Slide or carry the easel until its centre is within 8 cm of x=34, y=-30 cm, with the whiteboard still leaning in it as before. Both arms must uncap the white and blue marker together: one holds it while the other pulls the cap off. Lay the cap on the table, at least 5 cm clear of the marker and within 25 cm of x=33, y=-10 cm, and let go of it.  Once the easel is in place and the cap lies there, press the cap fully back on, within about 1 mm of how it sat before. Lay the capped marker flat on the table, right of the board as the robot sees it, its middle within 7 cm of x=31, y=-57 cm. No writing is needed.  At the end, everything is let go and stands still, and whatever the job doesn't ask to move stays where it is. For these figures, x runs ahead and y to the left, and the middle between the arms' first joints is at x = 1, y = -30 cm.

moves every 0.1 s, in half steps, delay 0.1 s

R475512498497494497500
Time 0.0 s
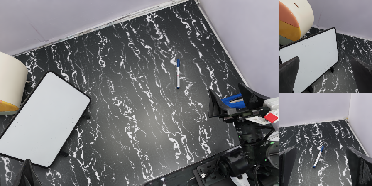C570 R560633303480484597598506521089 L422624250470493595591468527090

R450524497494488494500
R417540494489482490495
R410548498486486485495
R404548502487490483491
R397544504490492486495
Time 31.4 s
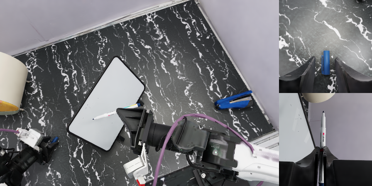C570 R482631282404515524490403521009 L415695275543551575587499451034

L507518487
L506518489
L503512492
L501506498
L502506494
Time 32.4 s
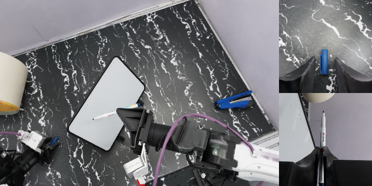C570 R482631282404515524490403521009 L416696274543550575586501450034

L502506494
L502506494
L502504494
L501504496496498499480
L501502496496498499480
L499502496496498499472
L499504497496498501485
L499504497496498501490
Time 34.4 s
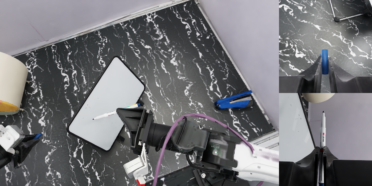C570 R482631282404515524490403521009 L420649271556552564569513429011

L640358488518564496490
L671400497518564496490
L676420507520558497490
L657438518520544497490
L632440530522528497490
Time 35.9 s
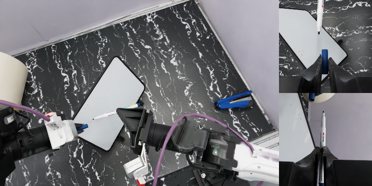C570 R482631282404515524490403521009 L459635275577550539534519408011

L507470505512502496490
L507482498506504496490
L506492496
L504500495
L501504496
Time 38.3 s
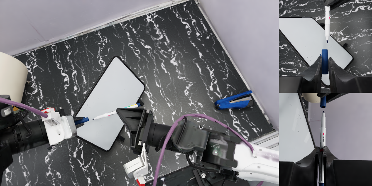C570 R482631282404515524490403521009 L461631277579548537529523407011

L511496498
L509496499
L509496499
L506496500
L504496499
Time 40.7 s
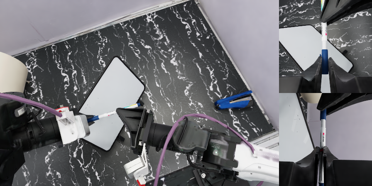C570 R482630282404513524492402521009 L469629279580547537528525407011

R485506484499492497492 L538500507499502497490
R478504471499486497492 L535494504502508494490
R472502460498478499492 L540486500506514489490
R465500449497472501492 L549480498507518486490
R459498437497466501492 L558474497510522482490
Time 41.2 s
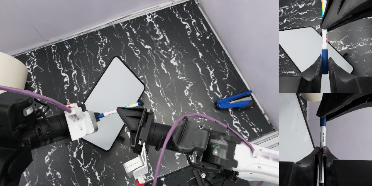C570 R482631283404514525491403521009 L471630280580548537529524407011

R461498437497466501492 L556474497510522484490
R463492438497466503492 L554474496512522485490
R474492455497476501492 L537484496508516490490
R483494471499484502492 L524492498505510493490
R495496485500492500492 L510500497501506498490
R502504501499500497492 L494508498499500502490
R503504499 L495508496
R501504498 L497506497
R501504498 L497506497
R501504498 L497506497
R501504498 L497506497
R501504496 L497506497
R501504496 L497508497
R501504498 L497508497
R501504498 L497506497
R501504498 L498506495
R499504497 L499506496
R501504498 L499506496
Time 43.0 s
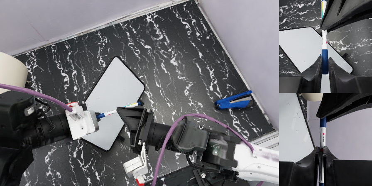C570 R483631283404514525491403521009 L471630280580548537529524407011

L499506496
L499504497
hold
hold
hold
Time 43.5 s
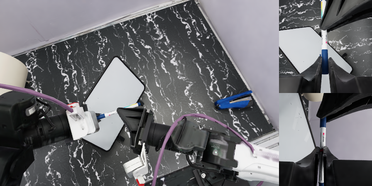C570 R483632283404515525490403521009 L471631280580548537529524407011

L499500497500500500520
L499500497500500500520
R522498510 L481492489500500500518
R541490517 L462482482
R574496531490508509492 L437468469
R599514544479516512492 L419454460
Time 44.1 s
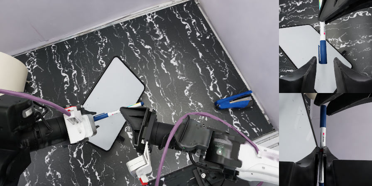C570 R490628286405513528493403522009 L465630277578550537529523407030

R604550548461524509492 L427446459
R596572547445530510492 L445450459502506494500
R586582545437532511492 L476468466498508495500
R585586547432536512492 L494482475496508494500
R586586550431538514492 L505488487496506494500
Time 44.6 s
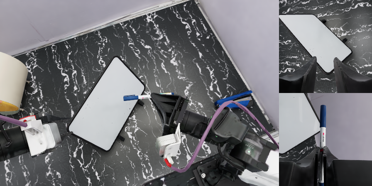C570 R509634296411514544508410544009 L455624273578550538529525408030

R585584547430538518492 L506492496496504492500
R578594545430538518492 L504488501498502493500
R570600542429536519492 L502488505500502494500
R558610540429536519492 L502490507
R552618538429536519492 L500494506
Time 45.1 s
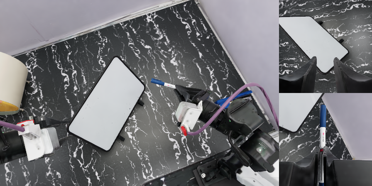C570 R527644306425522562534432566009 L455623271579548537528525407030

R540628537431536522492
R533634537431538522492
R525638537434538523492
R518628538440542525492
R514622543446544526492
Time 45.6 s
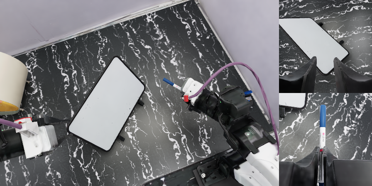C570 R534668312438546564556468577009 L455623272580548536528524407030

R515618548451548525492
R515604548460546524492
R516594544469542521492
R509568533487530519492
R506554525499520515492
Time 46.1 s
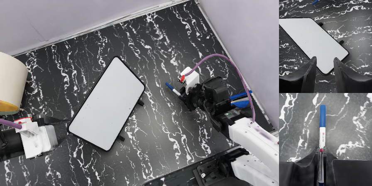C570 R537692318449563559575499566009 L455623272580548536528524407030

R503538516507512511492
R501526515510508508492
R502516513511506506492
R506512508508506503492
R508512503506506502521
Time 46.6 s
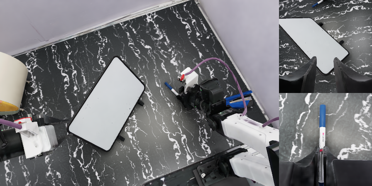C570 R536696320448559562576500564009 L455623272580548536528524407030

R509512499504506501521
R507494498504504501524
R508476496502504501507
R507446498502504501511
R506422500502504501508
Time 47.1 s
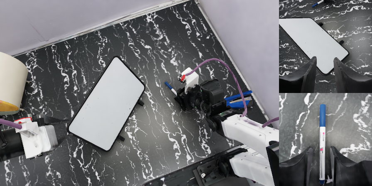C570 R537694319448559562577500564035 L455623272580548536528524407030

R504420506502504501509
R504432506
R507470498494504498500
R508494494491504497500
R507502498494504498500
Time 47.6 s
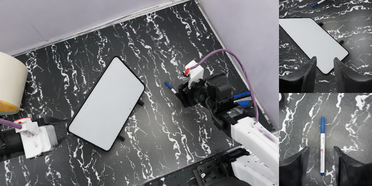C570 R537683319449558563577499564044 L455623272580548536528524407030

R505494504
R503488510
R502486511
R500486511
R500488511
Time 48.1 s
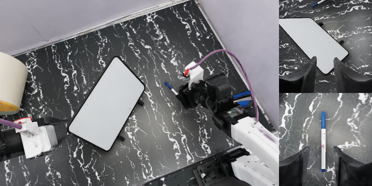C570 R537683319449559563578500563044 L455623272580548536528524407030

R500492506
R499496504
R499496502
hold
hold
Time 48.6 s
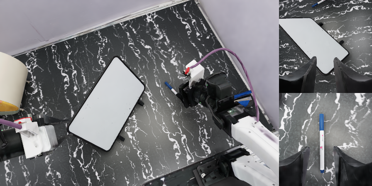C570 R537682320450559564578499562044 L455623272580548536528524407030

hold
hold
hold
hold
hold
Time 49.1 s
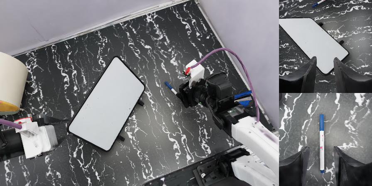C570 R537682320450558564578499562044 L455623272580548536528524407030

hold
hold
hold
hold
hold
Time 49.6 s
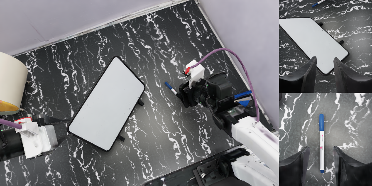C570 R537682320450558564578499562044 L455623272580548536528524407030

done
